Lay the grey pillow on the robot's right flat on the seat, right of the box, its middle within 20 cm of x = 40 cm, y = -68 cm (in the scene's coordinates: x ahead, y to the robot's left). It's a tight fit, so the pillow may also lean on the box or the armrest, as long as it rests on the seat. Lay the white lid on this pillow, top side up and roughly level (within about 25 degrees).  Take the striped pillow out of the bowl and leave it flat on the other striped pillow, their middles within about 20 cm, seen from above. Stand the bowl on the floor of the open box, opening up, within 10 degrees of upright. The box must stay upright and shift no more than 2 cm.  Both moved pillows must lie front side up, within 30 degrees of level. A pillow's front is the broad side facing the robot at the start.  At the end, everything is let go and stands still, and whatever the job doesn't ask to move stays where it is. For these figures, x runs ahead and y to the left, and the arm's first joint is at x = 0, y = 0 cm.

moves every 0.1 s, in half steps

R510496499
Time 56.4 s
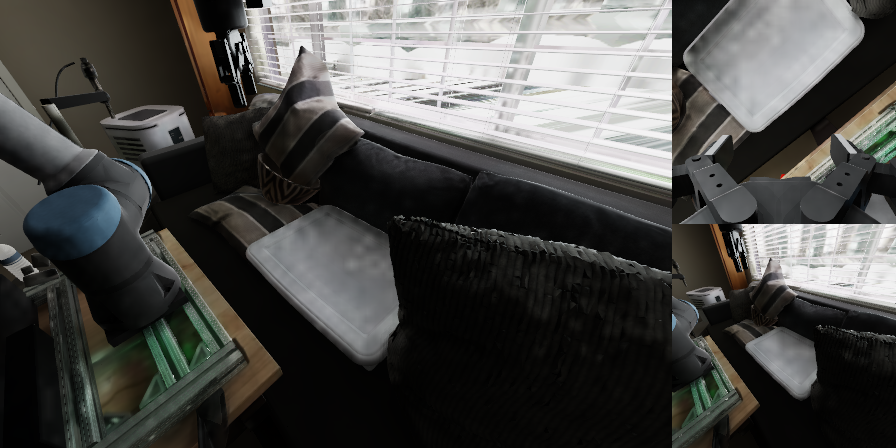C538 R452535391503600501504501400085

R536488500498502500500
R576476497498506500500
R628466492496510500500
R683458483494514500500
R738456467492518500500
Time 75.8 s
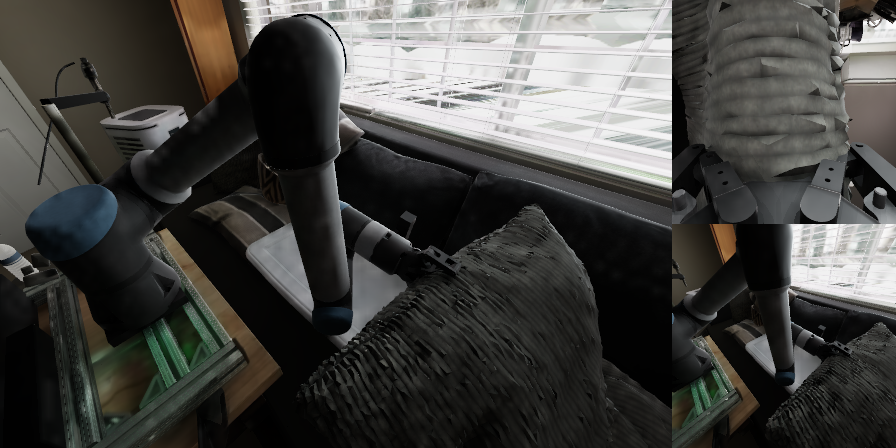C538 R546602322576520438514402486005

R466546530505500510495
R464548530505500512494
R471542524503500510494
R471542524505500510494
R469542524505500510494
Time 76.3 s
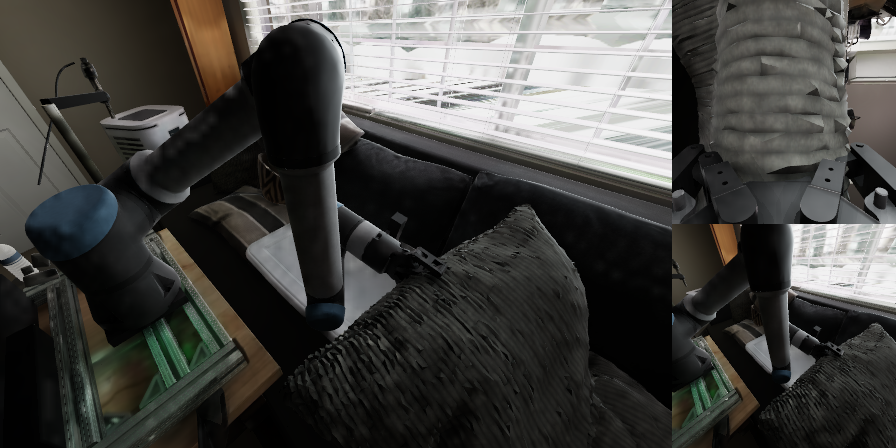C538 R542606325575523437517403484007

R468544526505500512493
R466544528507500512493
R466546530507502512493
R471540524505500512493
R471542522505502512492
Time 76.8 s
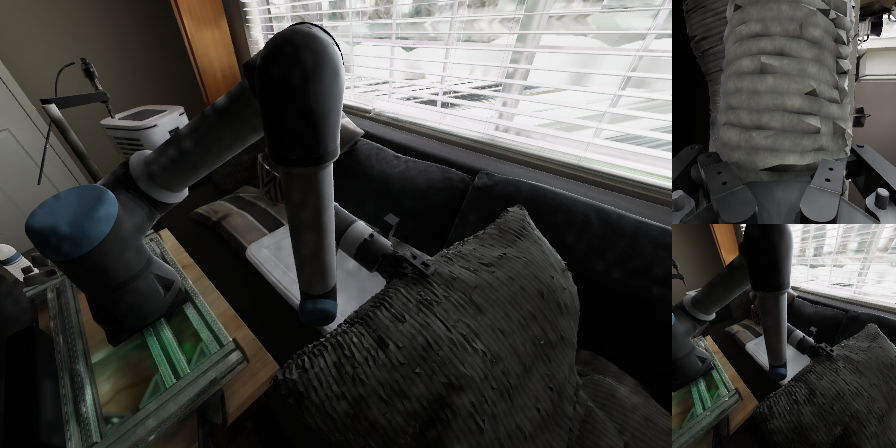C538 R537610329573527437520404481009

R473544520507502514491
R471548520507502514491
R471552520509502515491
R469556518509502515491
R475560512509502515490
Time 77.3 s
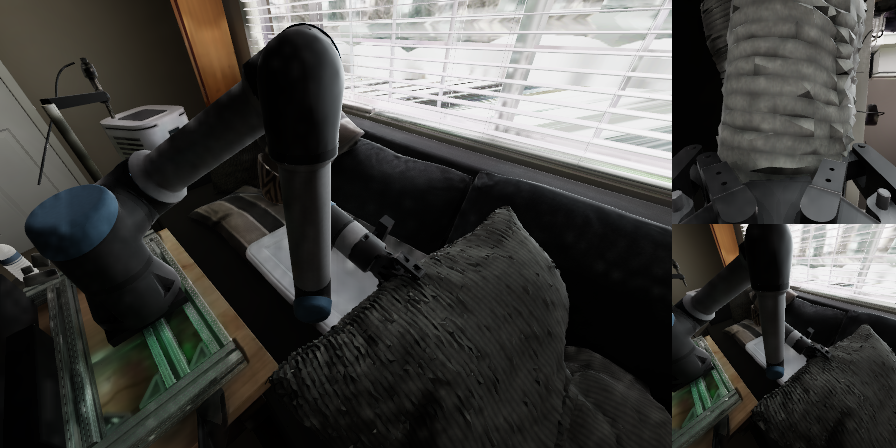C538 R534614331571532437523405478010

R480562505509502515490
R486564501507502516490
R490566497507502514490
R492566495509500513490
R492566493509500513490
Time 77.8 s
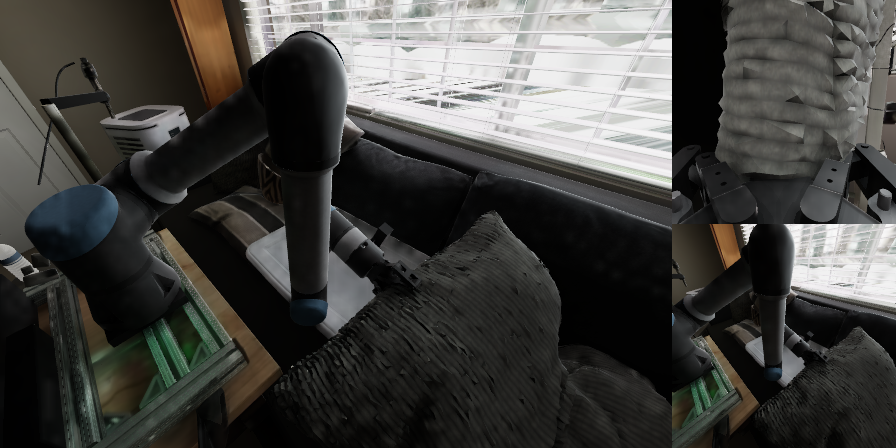C538 R532621331568538438528408474012

R494564492509500513490
R497562490507502514490
R503562488507502512490
R507560486507502512490
R509560483507502510490
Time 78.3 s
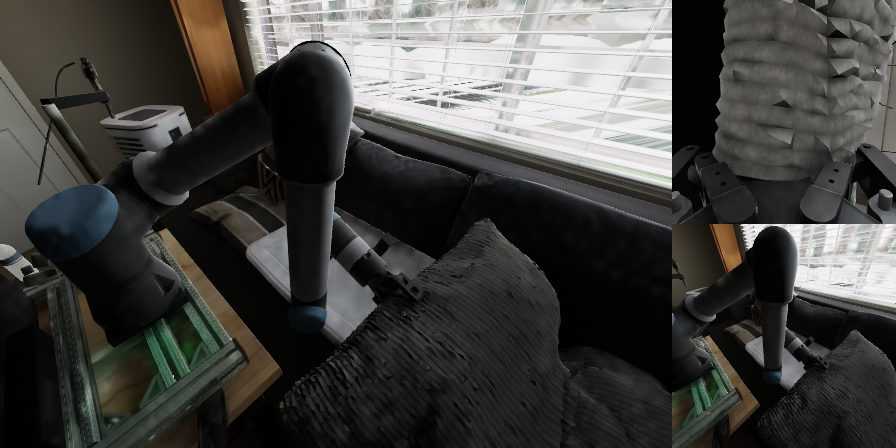C538 R533629329566544439531410469014

R511560483505502510490
R511560483505502510490
R513558483505502510490
R509552485504500508490
R511550485507502510490
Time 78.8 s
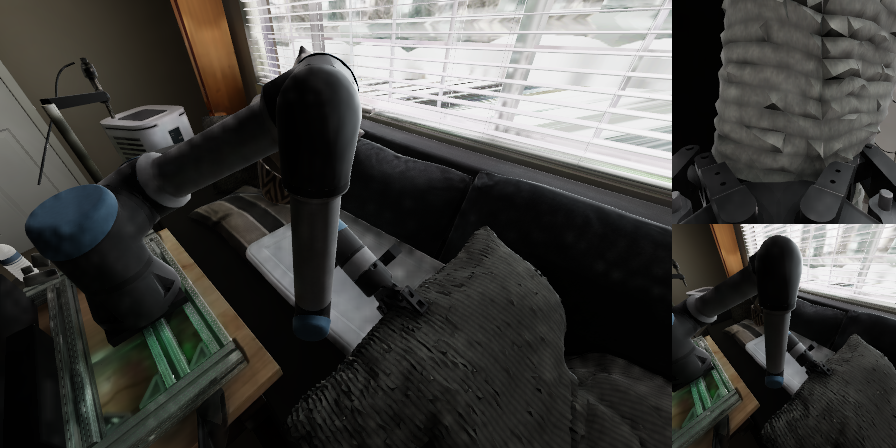C538 R535636326564547439534412467014

R513550485509502511490
R517552483511504513490
R513544487509502511490
R511540489507502510490
R509536489504500508490
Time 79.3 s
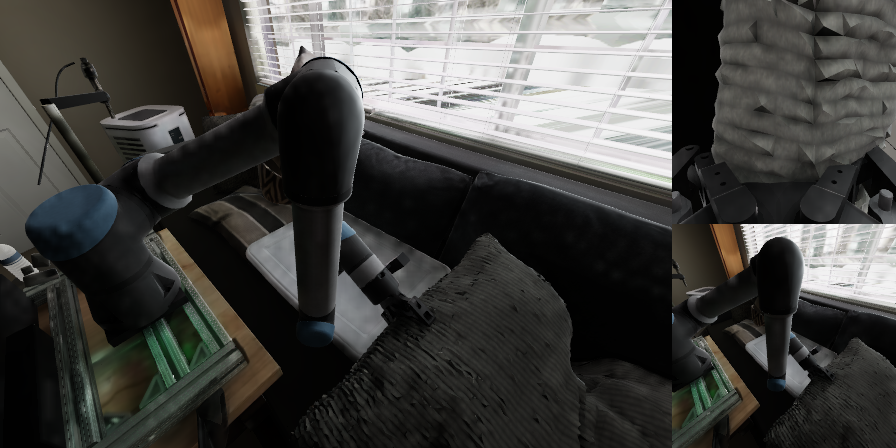C538 R537641324561552440536414463014

R509534491
R509532491
R506528494500500504540
R502522496500500504540
R500518498500500504540
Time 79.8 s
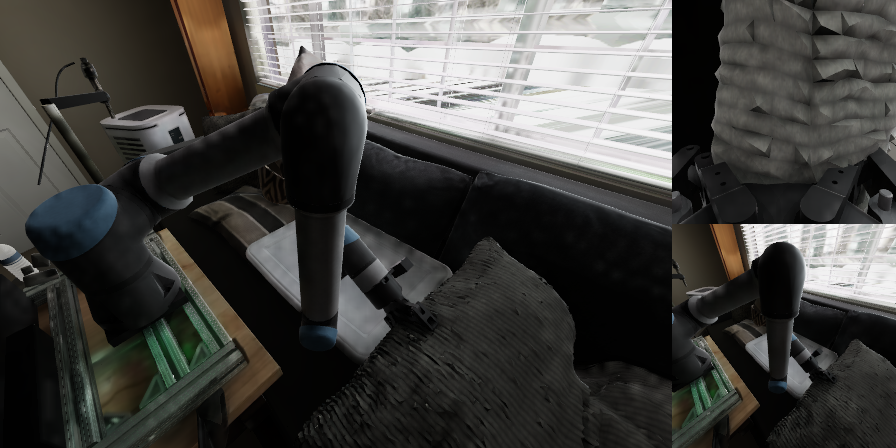C538 R539644323560553440537415462017

R500514498500500502540
R498512498500500502539
R498510498500500502524
R498508498500500502508
R500508498500500502506
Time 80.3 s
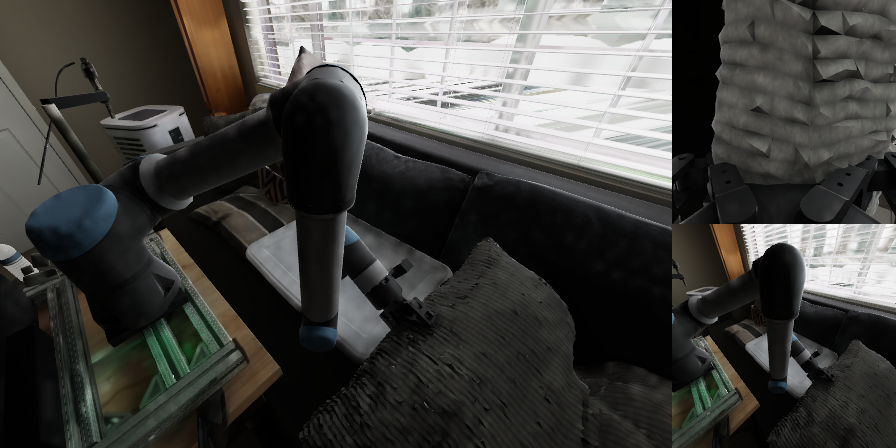C538 R539644323560553440537415462059

R500508496
R500508496
R498508496
R498508496
R498508496
R498508496
R498508496
R498508496
R492500502
R485492511
R479486517
R473478522
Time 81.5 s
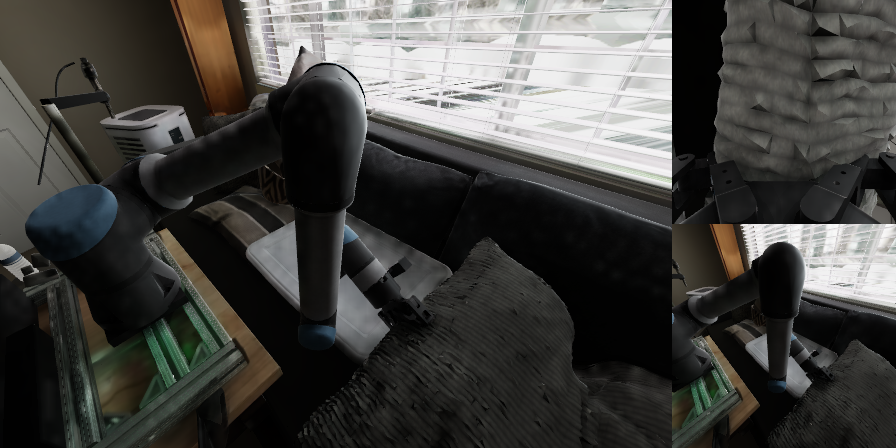C538 R537644324560553440538415462060

R472474526
R472472528
R470472528
R474474528
R476470526502500504500
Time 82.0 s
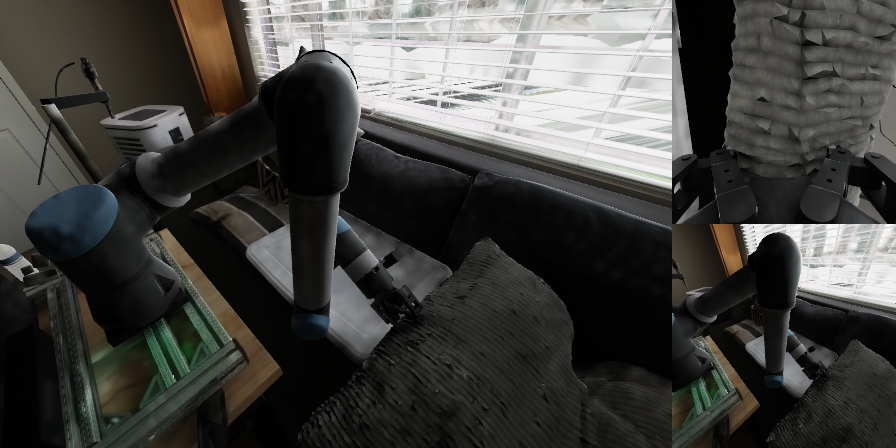C538 R533640328560553440538415462060

R477468523504500506500
R479464521506500508500
R479460521507500510500
R479460521509500509500
R479458521509498509500
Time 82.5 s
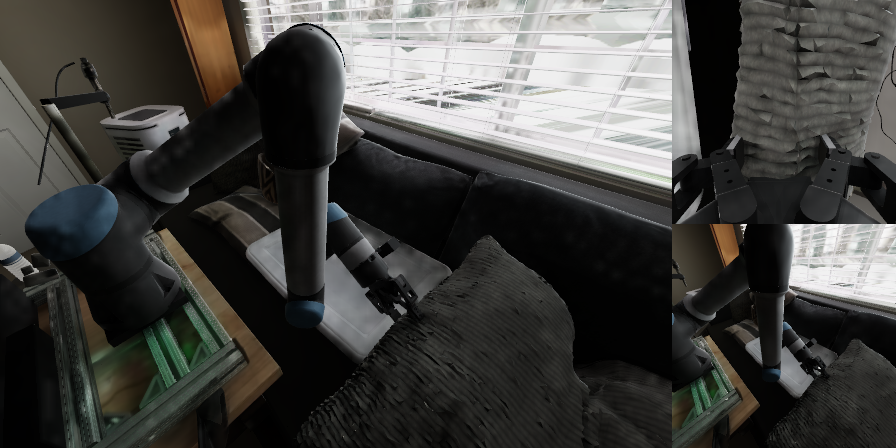C538 R530634331558557442541418460060

R479458521511498509500
R481462519509498509500
R487472515506500508500
R491482511504500506500
R495492508
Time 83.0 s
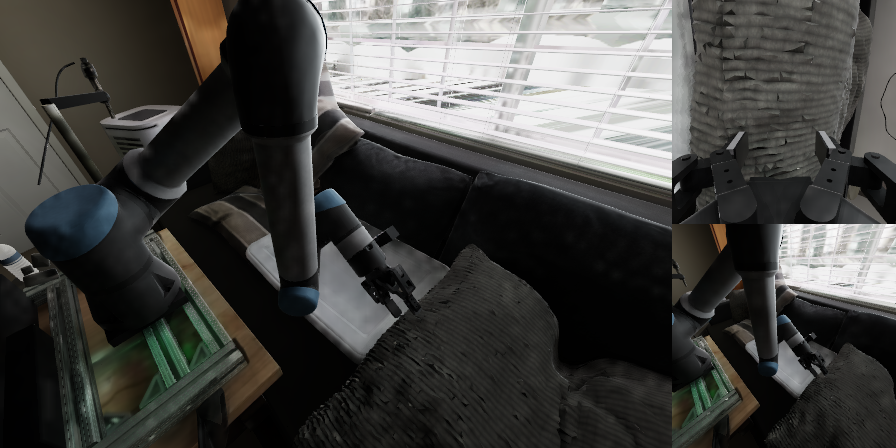C538 R528629333556561444544421457060

R496498506
R496500506
R496502504
R498502504
R498502502
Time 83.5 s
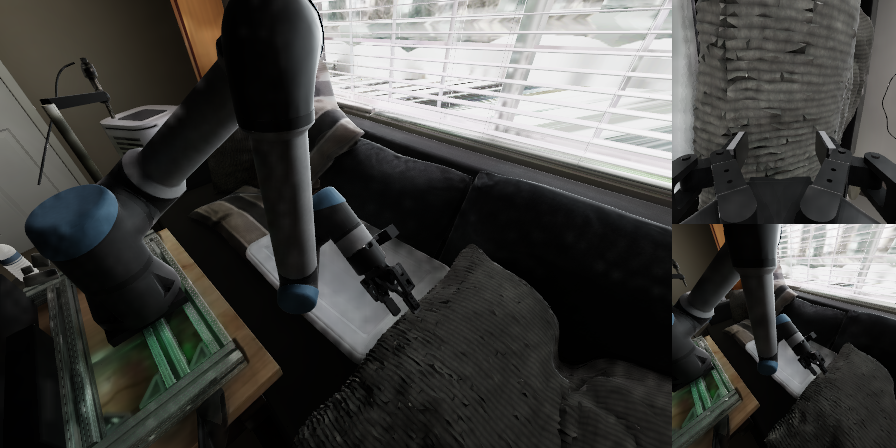C538 R528629333555562444544422456060

hold
hold
R503504510502498500500
R505510542508496502500
R507520588518490503500
R507534648528486506500
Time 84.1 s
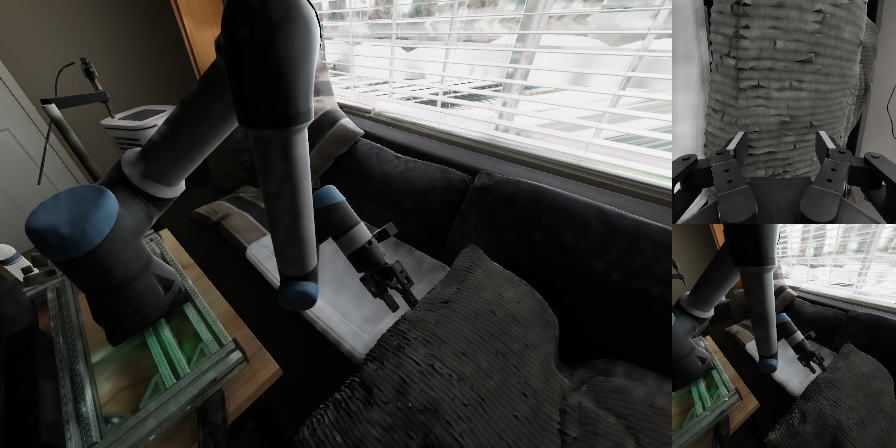C538 R528630338556564448546424455060

R497544709541482510500
R478554764551480515500
R477544718541484513500
R449548750545486519500
R415550776548486527500
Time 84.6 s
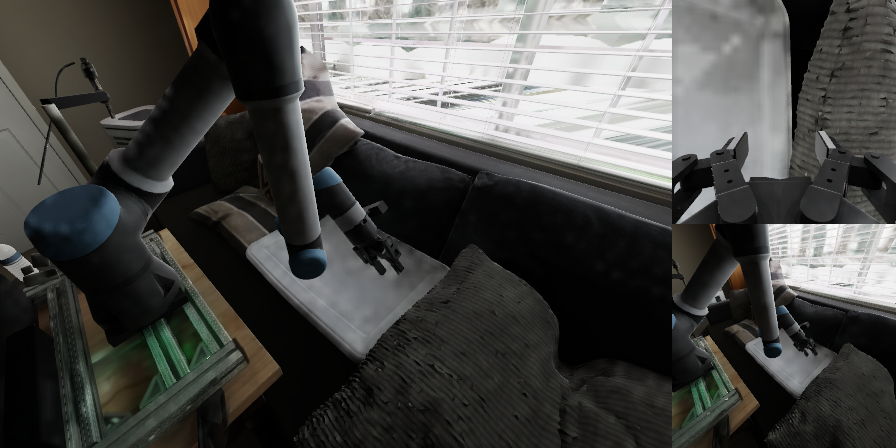C538 R525637371555578469555438444060

R424538723540490524500
R383540754542492531500
R407526684530494526500
R365528715532496534500
R320526734533498542500
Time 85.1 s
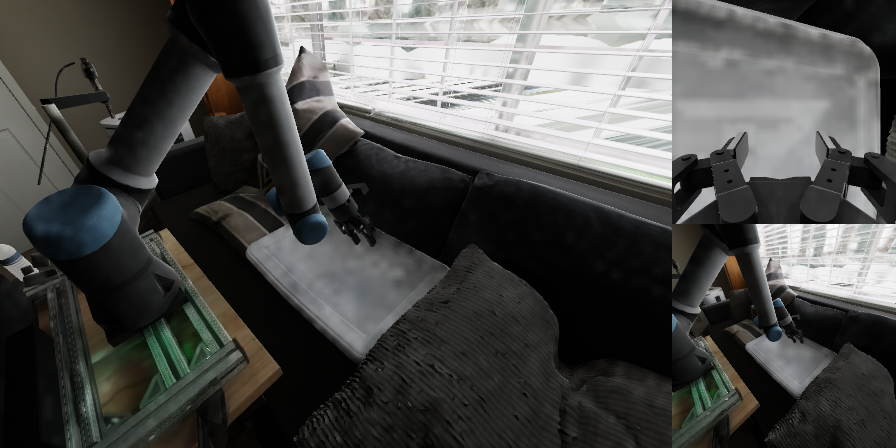C538 R510643406543590488566460436060

R347520690526500536500
R306518700525502543500
R354510641516502531500
R319506647514504537500
R293502645511506541500
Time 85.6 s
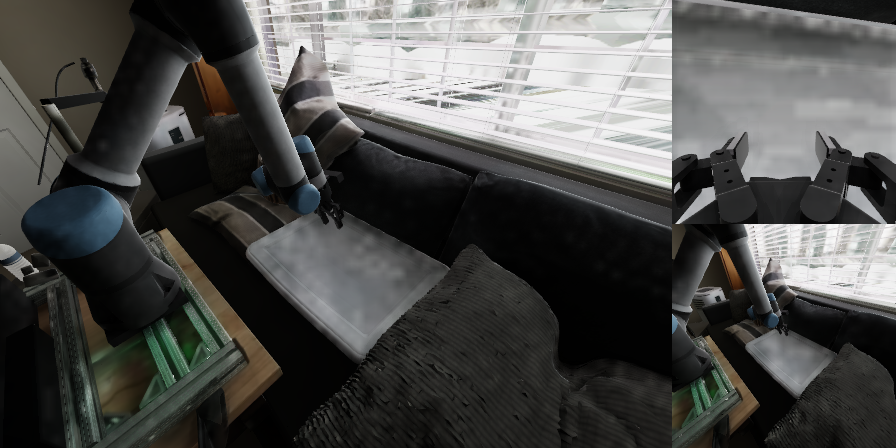C538 R486646431526597498571480433060

R329500615508506534500
R314496608504508536500
R319492591502508534500
R331490579500508532500
R361490561500506526500
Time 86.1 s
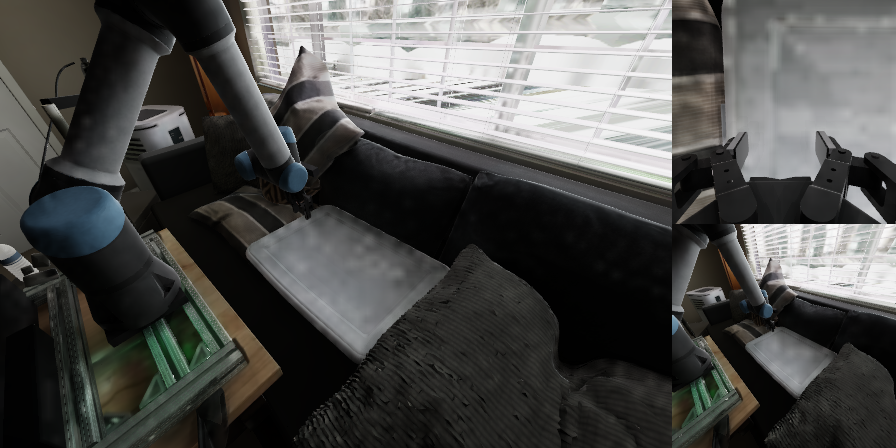C538 R456646449505600501571497429060

R406492540499504516500
R445494523499502510500
R475496514
R491496509
R498498506
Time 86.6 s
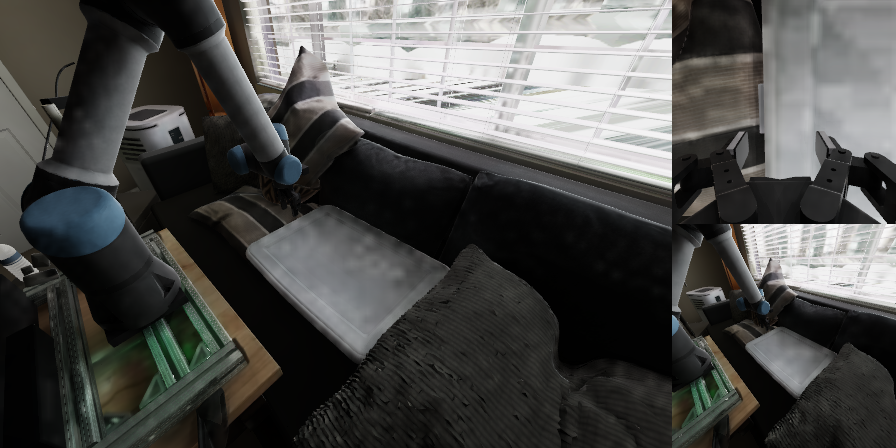C538 R446645452499600500570501429060

R502498504
R502498504
hold
hold
hold
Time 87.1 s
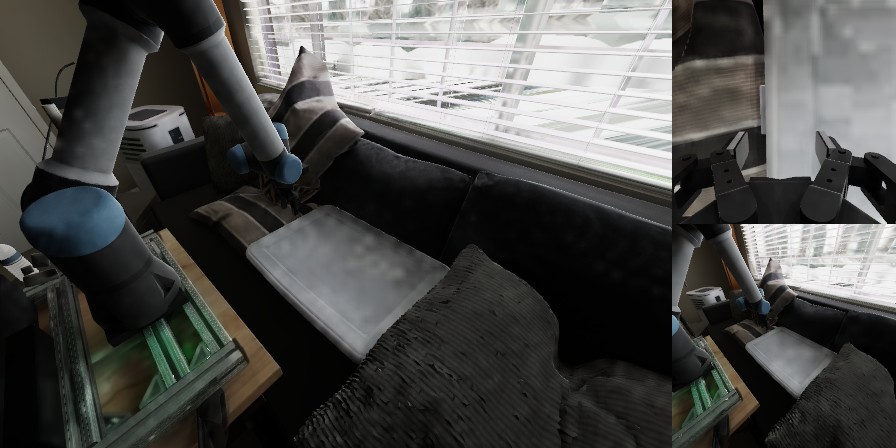C538 R446645453499600500570501429060

hold
hold
R502512500500500500525
R502524502500502498525
R502536502500502498525
R502546502500502498525
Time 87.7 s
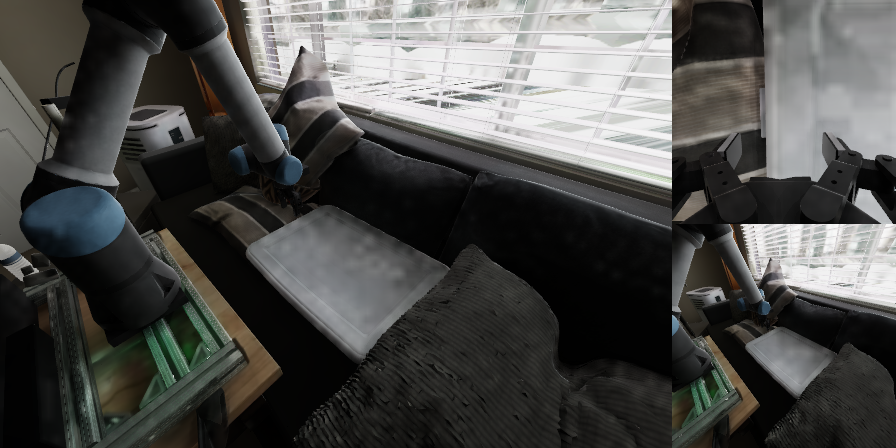C538 R447646453500600500570501428078

R502552502500502500514
R500552502
R500554500
R500554498
R498556498
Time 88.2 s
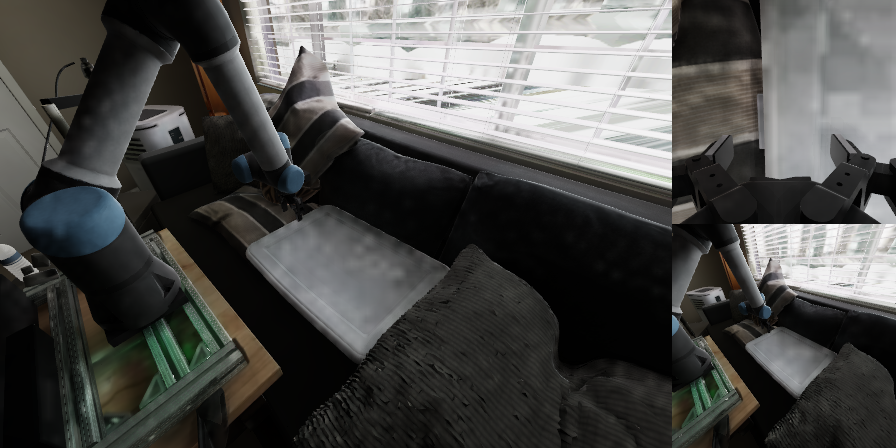C538 R447653454500600501569501428085

R498556496
R498558496
R498556496
R498544496
R498532496
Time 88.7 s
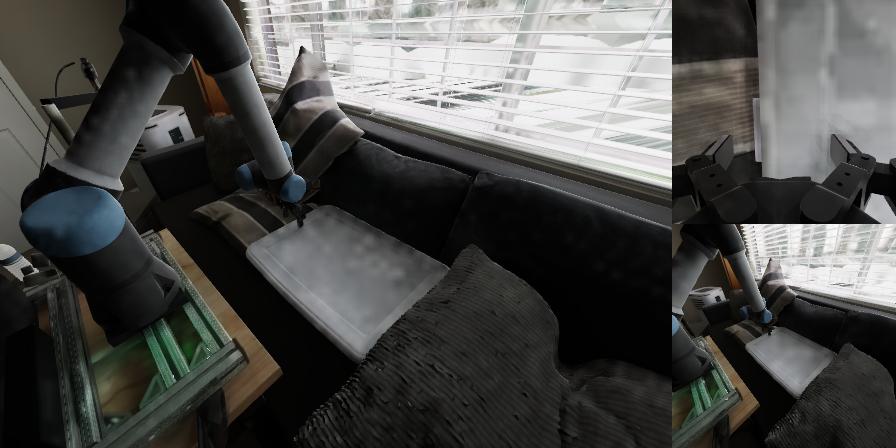C538 R447660454500600501569501428085

R498522496498500500460
R498514496498500500460
R498510496498500500460
R498506496
R498502498500500500460
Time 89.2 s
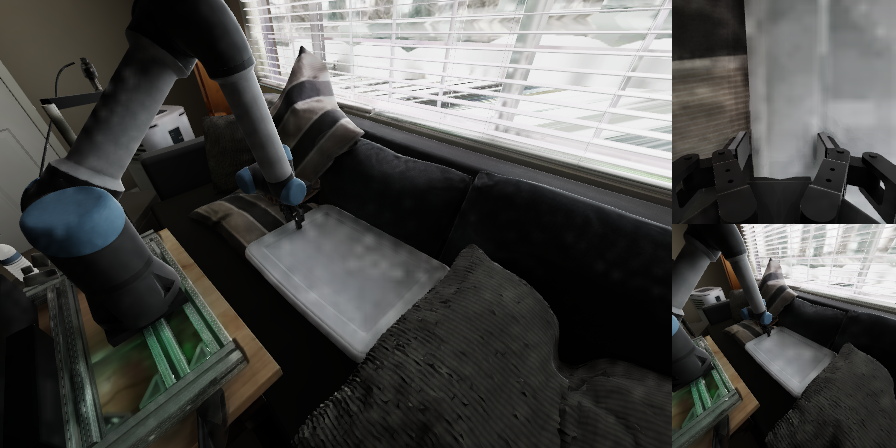C538 R447662454500600500569500428057

R498498498500500500460
R498494498500500500460
R498494498500500500460
R498492498
R498494498
R498494498
R498494498
R490486505
R485478511
R479472517
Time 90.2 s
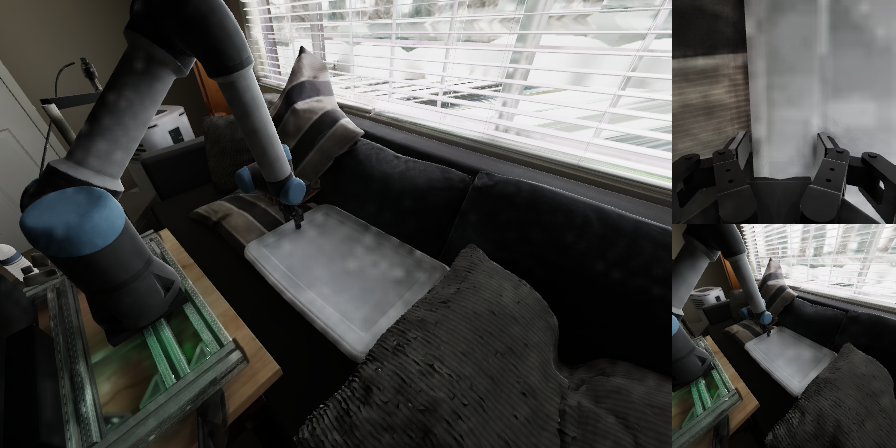C538 R446662454500600500569500428057

R475468524
R476466528
R482460525500500498490
R489454519498500494490
R495448514496500492490
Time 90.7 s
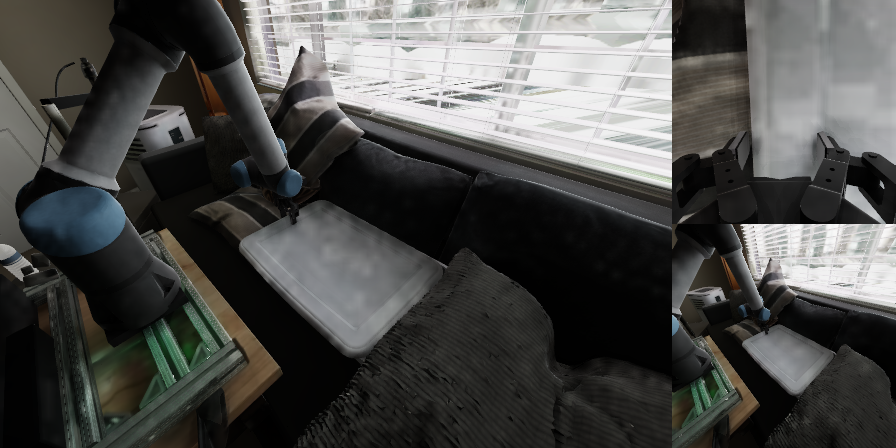C538 R442657457500600499569499428057

R501444510493500490490
R503442510493500490490
R504450508494500492490
R504448506493500490490
R506448506491500489490
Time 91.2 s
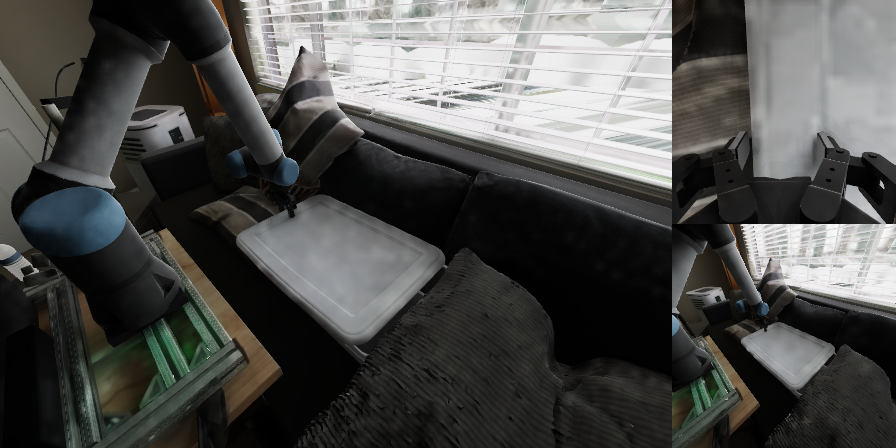C538 R442651457503600495569494428057

R508446503491500489490
R508444503489500487490
R508442503489500487490
R508442503489500487490
R508454503493498488490
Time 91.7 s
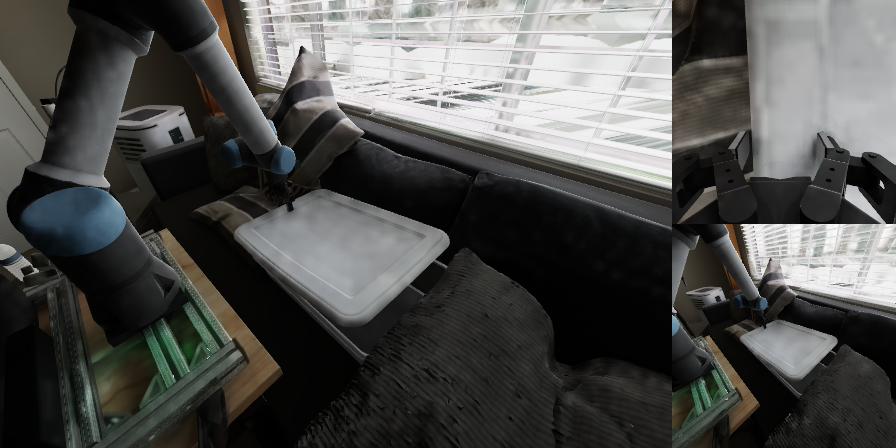C538 R442644457509599489568486428057

R508466503496498492490
R506476506
R506484506
R506488506
R506488506
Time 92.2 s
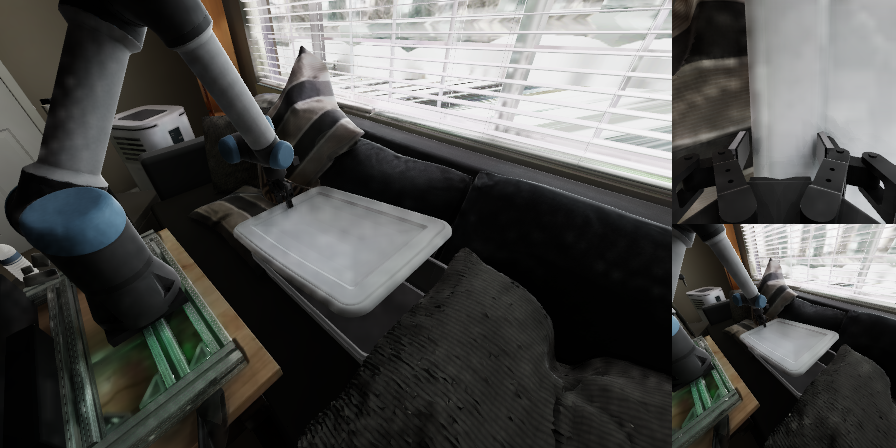C538 R442641457511599487568483429057

R504490506
R504492504
R502496502
hold
hold
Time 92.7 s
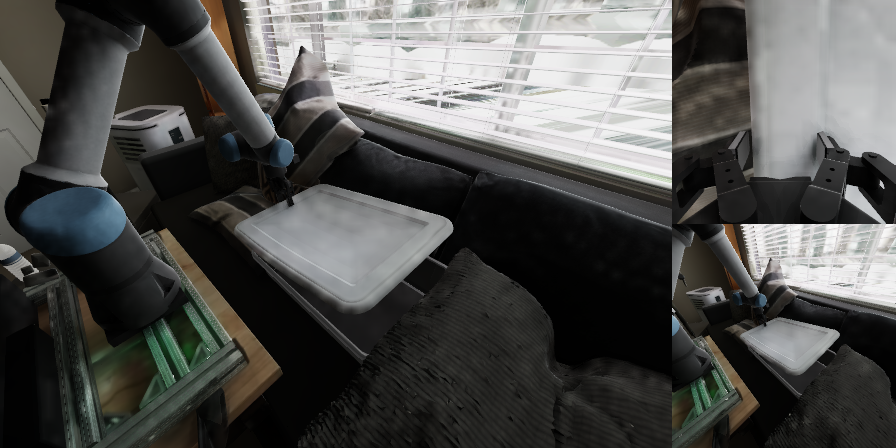C538 R443640458512599488568483429057

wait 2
R502490492
R510458473
R521412445
R526368410498500498490
R529334378
R523322354496500498490
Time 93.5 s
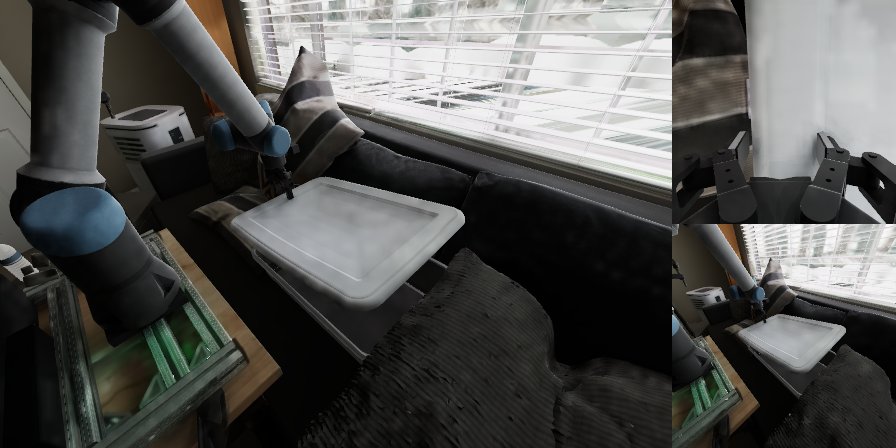C538 R445628451513598488569483429057

R512328345494500498490
R503352352494500498490
R496390378
R495430414
R495462448
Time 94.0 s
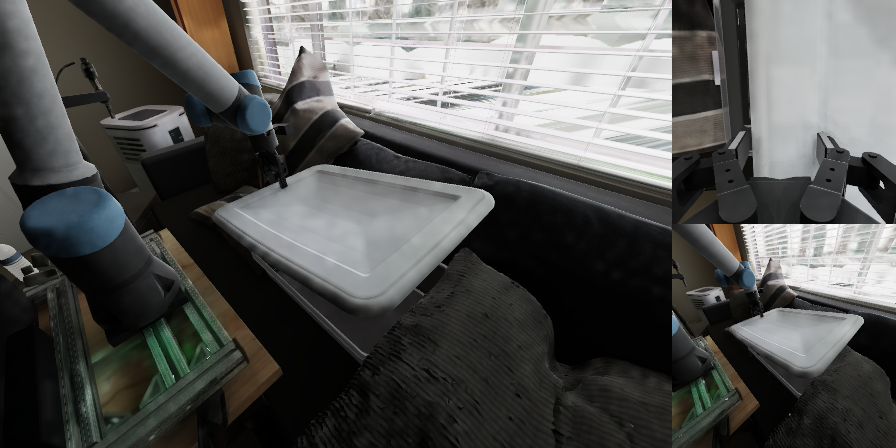C538 R447605430514598486569480430057

R496482470
R497494484
R499498490
R500502494
R500502496
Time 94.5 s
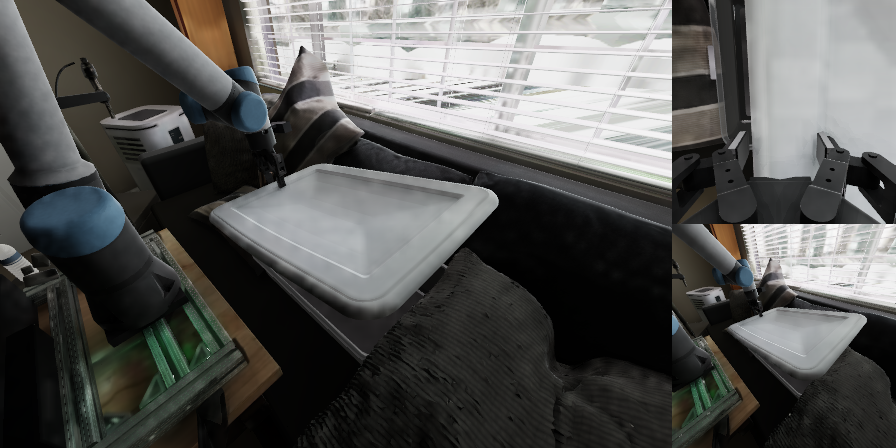C538 R447603427514598485569480430057

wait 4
R508502500
R532504494502500502490
R569508484502500504490
R614512469504500508490
R659518450507500510490
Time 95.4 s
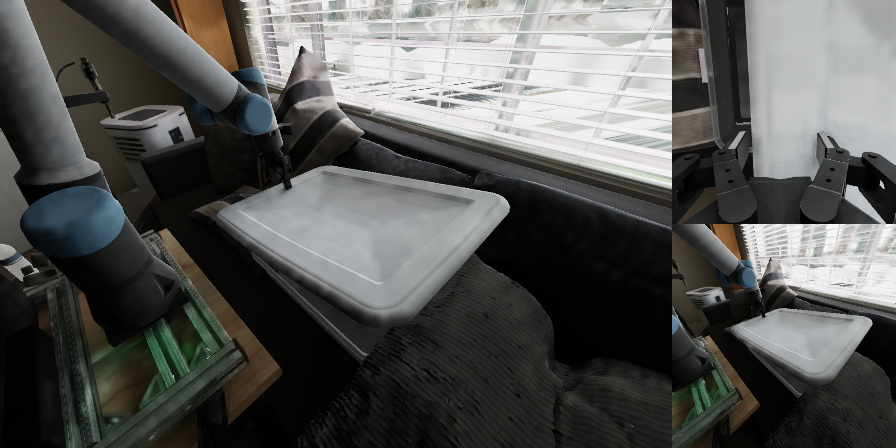C538 R451604426513598485569481430057

R702522425509500511490
R738528395513500511490
R693522410511500509490
R709526381512500507490
R719528346514498505490
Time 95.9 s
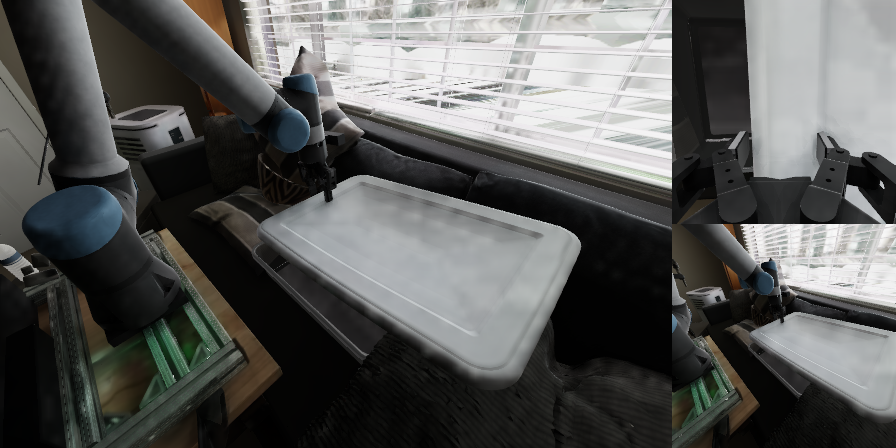C538 R484607411507599490569489429057

R676522371512498503490
R692526332514498501490
R696528298514498499490
R656524332512500497490
R660526298512500495490
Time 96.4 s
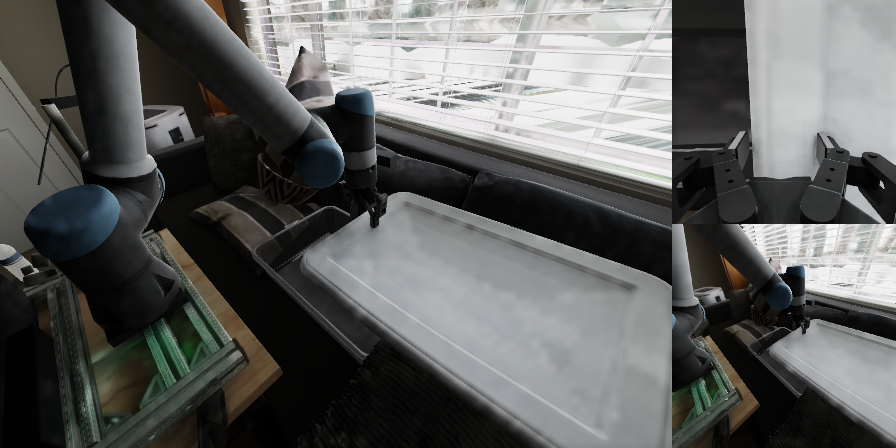C538 R512611386505600497570494429057

R654528272512498493490
R619522314510498493490
R613524293510498493490
R601524287509498491490
R589524284507498492490
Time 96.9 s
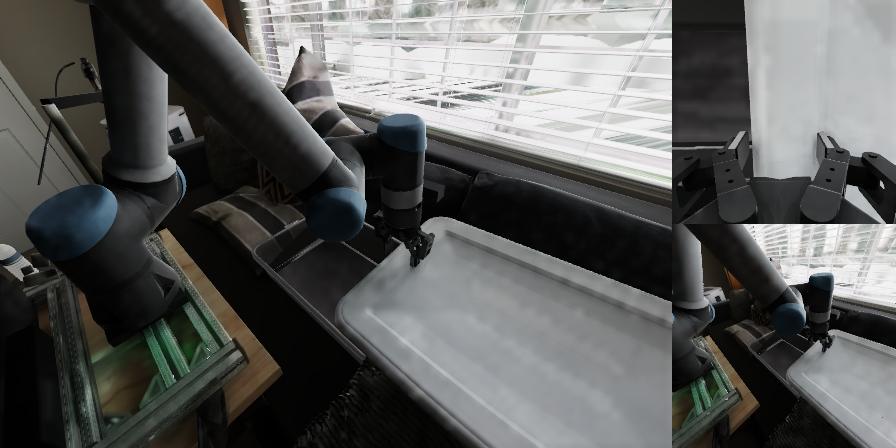C538 R530615355508600502570496429057

R574522301505498490490
R554516342505500492490
R535510394504500494490
R522506439
R514504469
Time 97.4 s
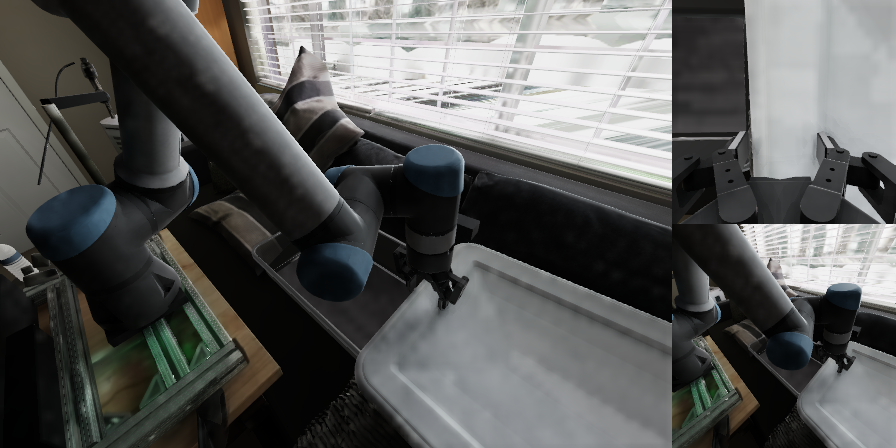C538 R537617334511599504570495429057

R511502485
R508500496
R508500500
R506500502
hold
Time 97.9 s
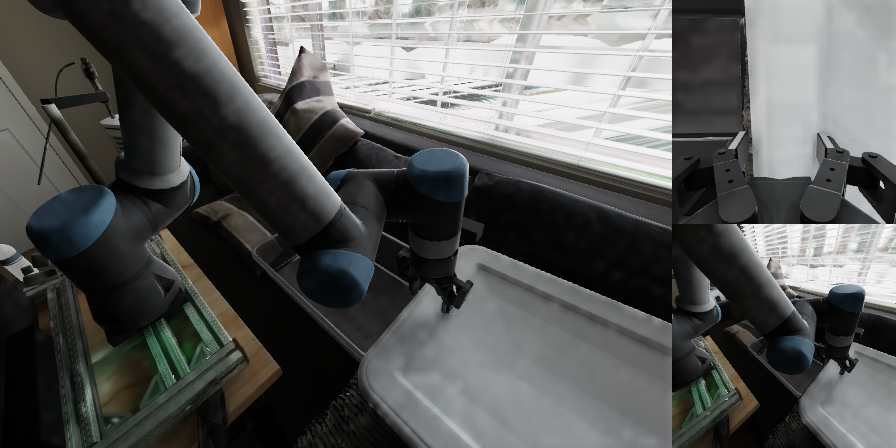C538 R538617332512599505570495429057

hold
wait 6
R496512500504500504490
R496524500510500505490
R494536500515500509490
R496542500519500509490
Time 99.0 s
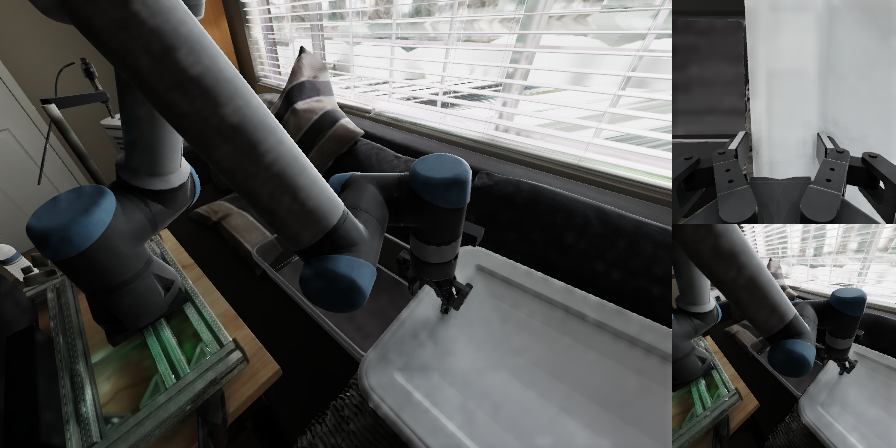C538 R538620333510599508570498429057

R496542500519500509490
R498532500514500507490
R500522498508500505490
R500512498504500504528
R500508496502500502528
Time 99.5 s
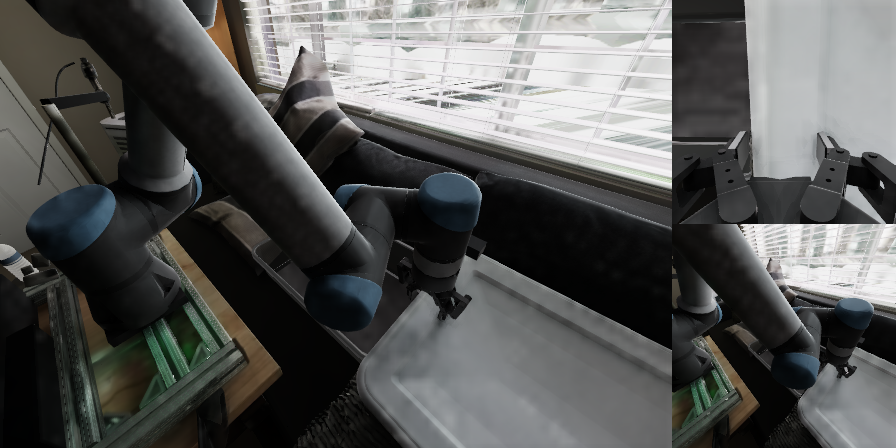C538 R537624333507599514570505429057

R500504496502500500528
R500504496502500500528
R500502498502500500525
R500502498500500500510
hold
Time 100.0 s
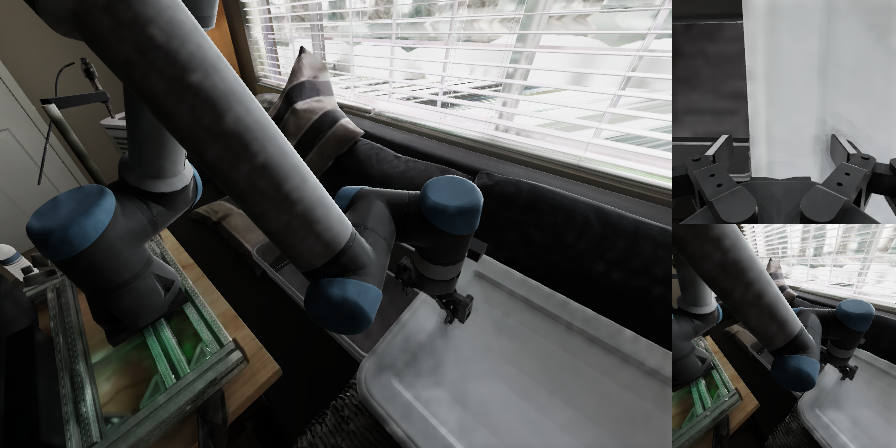C538 R538624333507599514570505429085

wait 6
R498488500
R498476498
R496464496
R496454496
R496450494
R498454494
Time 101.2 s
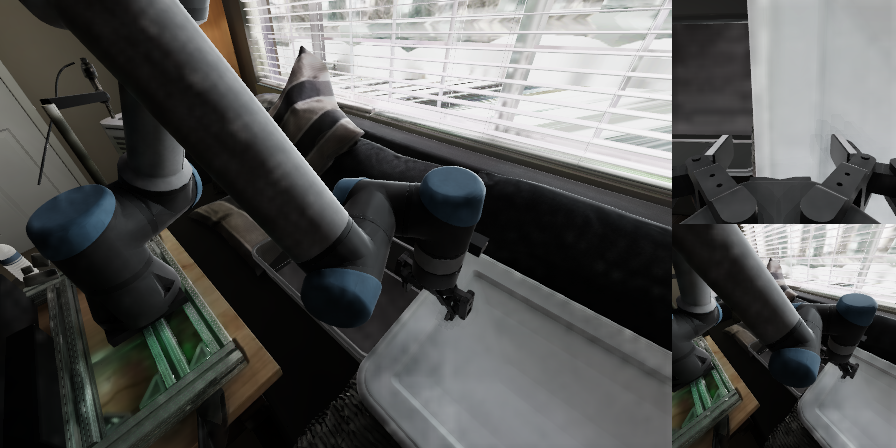C538 R537620332506599514570506429085

R494454492
R489454491
R483452489
R479450489
R477450489
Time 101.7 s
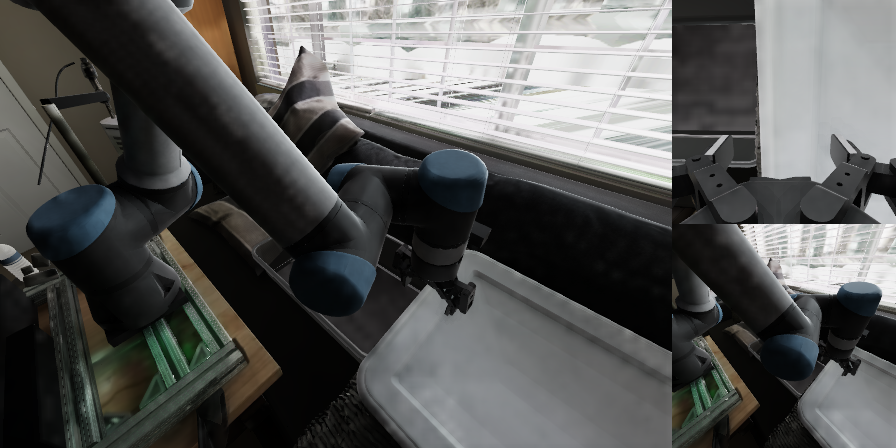C538 R535614331507599514570505429085

R479458491
R484468493
R490478495
R494486496
R496490496
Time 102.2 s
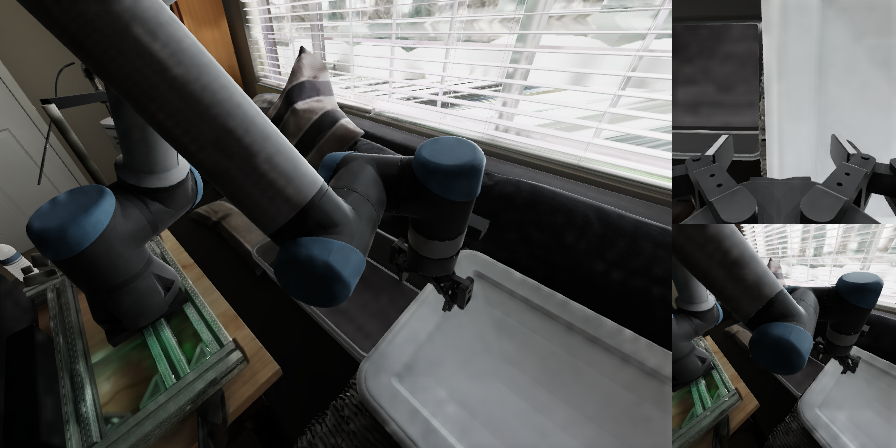C538 R533610330507599514570505429085

R498494498
R498494498
R498496498
hold
hold
